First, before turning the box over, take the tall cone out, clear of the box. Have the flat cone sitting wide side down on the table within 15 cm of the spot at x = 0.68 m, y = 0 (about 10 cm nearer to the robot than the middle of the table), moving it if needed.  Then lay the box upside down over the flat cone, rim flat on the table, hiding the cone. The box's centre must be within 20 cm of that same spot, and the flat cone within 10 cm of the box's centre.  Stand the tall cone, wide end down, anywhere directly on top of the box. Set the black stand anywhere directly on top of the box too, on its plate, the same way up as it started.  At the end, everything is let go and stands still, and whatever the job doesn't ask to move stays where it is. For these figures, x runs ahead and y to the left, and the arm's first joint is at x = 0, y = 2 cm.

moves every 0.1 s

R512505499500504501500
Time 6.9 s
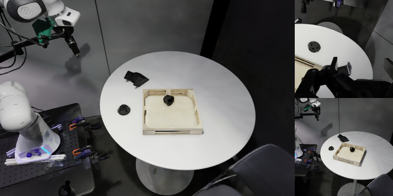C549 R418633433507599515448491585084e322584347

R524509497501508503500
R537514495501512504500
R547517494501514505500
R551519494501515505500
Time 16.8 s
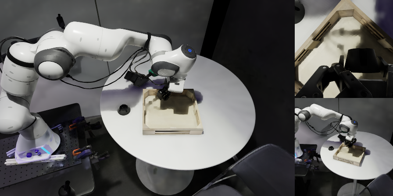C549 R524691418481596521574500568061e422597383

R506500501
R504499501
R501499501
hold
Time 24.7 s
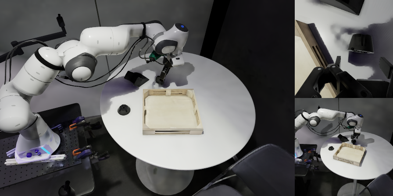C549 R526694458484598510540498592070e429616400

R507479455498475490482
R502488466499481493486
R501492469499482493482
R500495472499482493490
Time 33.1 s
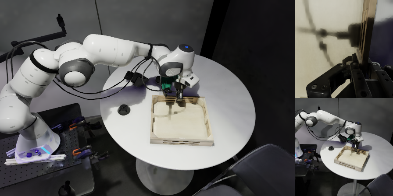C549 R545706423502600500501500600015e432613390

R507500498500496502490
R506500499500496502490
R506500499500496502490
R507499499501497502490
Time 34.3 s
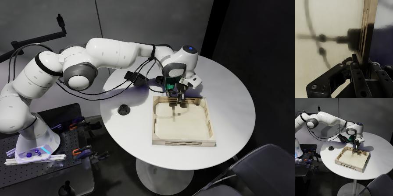C549 R547707422499600500498500600015e434617390

R500497503
R500497503
R500497503
R500497503
R500498502
R500498501
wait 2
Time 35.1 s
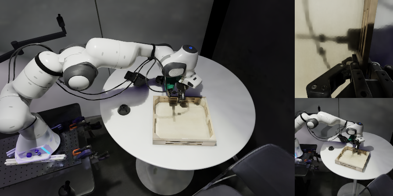C549 R547707423499600500497500600015e434617390

R500499500500500499521
R499499500500500499521
R499499500500500499520
R497500498499501500513
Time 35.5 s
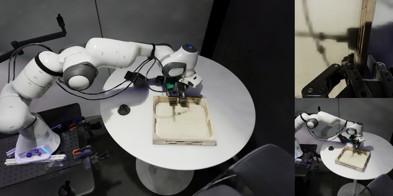C549 R548706424500600501497499600033e434617390

R495501497499501501505
R495502496
R495502496
R496501497
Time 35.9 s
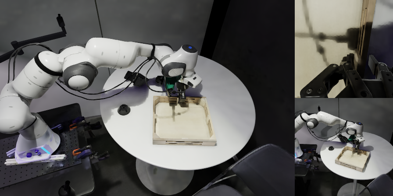C549 R547706423500600501497499600035e434616390

R498500497
R499499498
R500499498
hold
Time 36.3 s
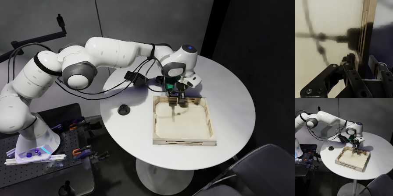C549 R547706423499600500497499600035e433616390

R500488499
R500477500
R487463498499499500500
R474453495
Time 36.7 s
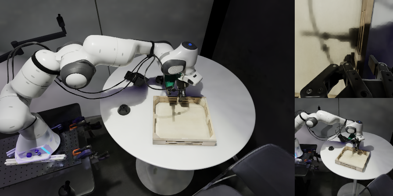C549 R547701423501600501498499600035e432612389

R459459492499497502500
R448469491499497502500
R442480490499496502500
R441489490499495501500
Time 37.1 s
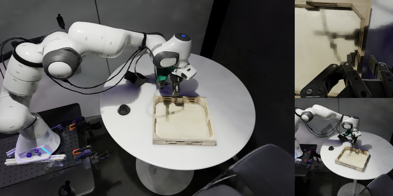C549 R535691420499600501497499600035e423599387

R442493491499494500500
R443495491499494499500
R445495491500494499500
R446494491500494498500
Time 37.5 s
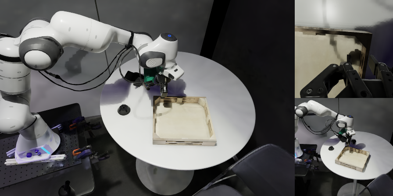C549 R519690417498600500495500600035e411587384

R447494491500494498500
R448494491500494498500
R449494492500493498500
R451494493500493497500
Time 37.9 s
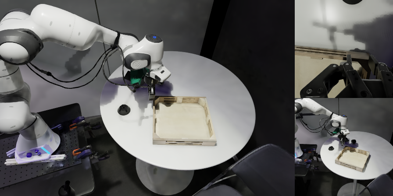C549 R504689414497600500492500600035e399579381

R452494493500493497500
R453494493500494497500
R453494493500494497500
R454494494500494497500
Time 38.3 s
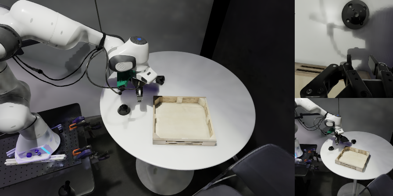C549 R488690411496600500490500599035e387574377

R455495494500494497500
R456495494500493496500
R458496494500493496500
R461497495500494496500
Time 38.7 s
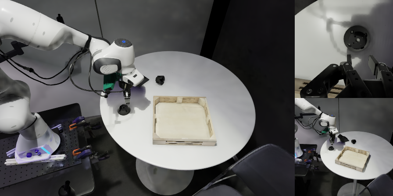C549 R473691408496600500487500599035e375571373

R467497496500494496500
R479495499501495496500
R486496500501495496500
R492497501501495496500
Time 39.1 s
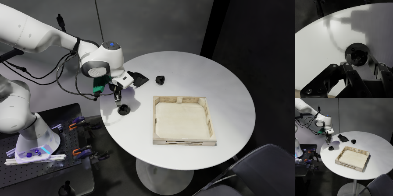C549 R462693406497600499485500599035e366570371

R494498503501495497500
R497498504501495497500
R500497505501496497500
R504494506501496497500
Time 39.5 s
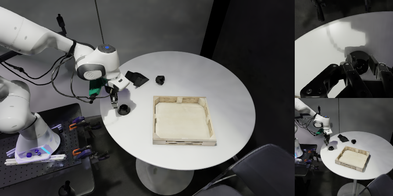C549 R458696405497600499484500599035e363570370

R506494507501496497500
R507495507501496496500
R506497507501496496500
R506497507501496497500
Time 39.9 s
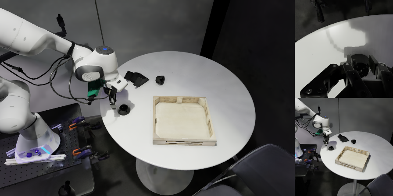C549 R456697405497600499483500599035e362570369

R508495507501496497500
R511492508501496497500
R512490508501497497500
R513489509501497497500
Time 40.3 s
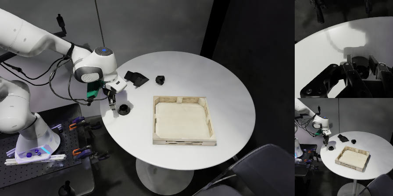C549 R455698404497600499483500599035e362570369

R513489509501497497500
R511490508501497498500
R509493506
R506496503
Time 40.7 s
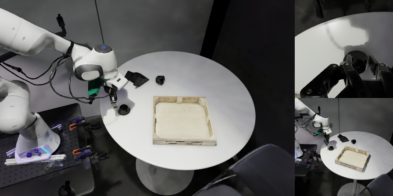C549 R458696406500600500481500598035e362570369

R503499501
hold
R499503500
R499503500
R499503500
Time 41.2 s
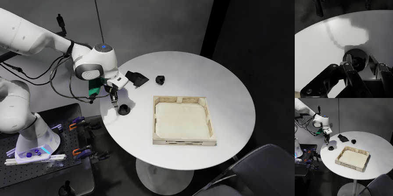C549 R459695407501600500480500598035e362570369

R499502500
hold
hold
hold
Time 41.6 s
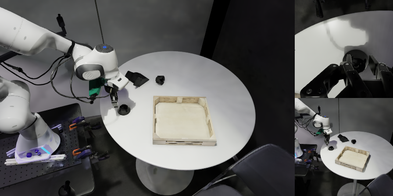C549 R458696407499600500480500598035e363570370

hold
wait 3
R492511498
R485522497
R483536497
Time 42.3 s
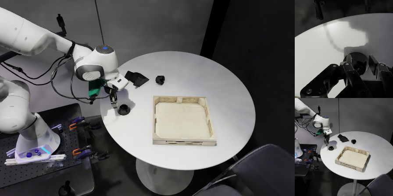C549 R457698406498600500481500598035e364570370

R485546498
R497540501
R509530504
R523517507
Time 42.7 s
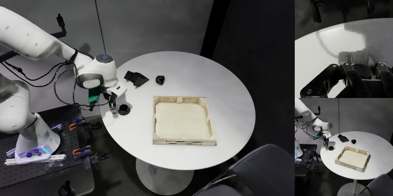C549 R455708406497600500480500598035e370570372

R533509508500501497500
R543504509500501497500
R549503509
R552504507
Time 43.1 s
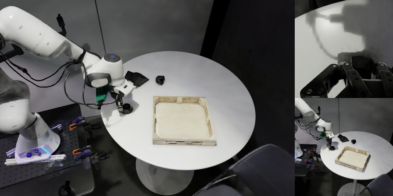C549 R465709409499600501481499598035e378571375

R550505505
R540506502
R534505501
R528504499
